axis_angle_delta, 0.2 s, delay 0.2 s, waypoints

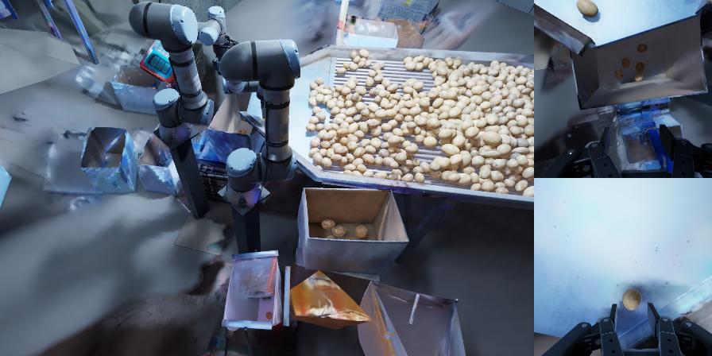R 385 24 32, 0 0 -100, -64 -77 0, 43. L 403 355 110, 0 0 -100, -93 -38 0, 67. Camera -490 -894 1203, 41 43 -80, 72 -70 0

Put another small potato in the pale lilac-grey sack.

right position: -0.2 -0.1 -4.2; rotation: -0.07 0.19 -0.98 0.9
left position: 0.0 0.0 0.0; rotation: 0.04 -0.39 0.92 0.2; gripper: 6.6
